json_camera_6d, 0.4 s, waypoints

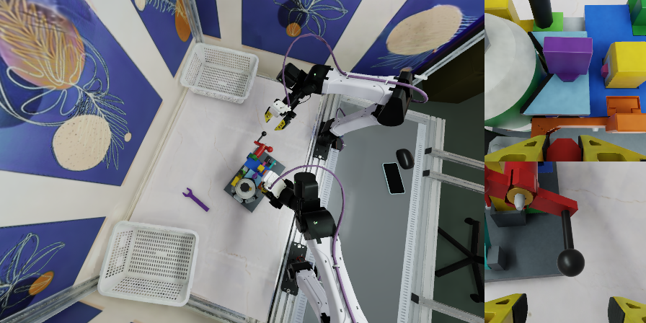R 125 -155 733, -56 68 47, -71 -69 15, 43. L 90 89 651, -55 -25 80, 60 -78 17, 16. Camera 847, -1 -23 -97
{"right": {"position": [0.125, -0.155, 0.733], "rotation": [-0.421, 0.248, -0.873, -0.712, -0.686, 0.149], "gripper": 0.043}, "left": {"position": [0.090, 0.089, 0.651], "rotation": [-0.583, -0.573, -0.576, 0.601, -0.781, 0.170], "gripper": 0.016}}

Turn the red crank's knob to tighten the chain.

{"right": {"position": [0.125, -0.155, 0.733], "rotation": [-0.421, 0.248, -0.873, -0.713, -0.686, 0.149], "gripper": 0.044}, "left": {"position": [0.085, 0.085, 0.652], "rotation": [-0.594, -0.558, -0.579, 0.589, -0.792, 0.159], "gripper": 0.000}}
